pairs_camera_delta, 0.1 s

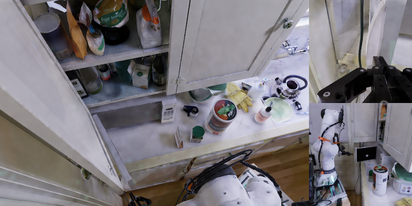R -106 434 1076, -52 -56 64, 84 -48 26, 1. Camera 1314, 0 -45 -89

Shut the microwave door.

position x=-47 y=+13 z=+1 rotation rx=+0.6 ry=+0.6 rz=+0.3
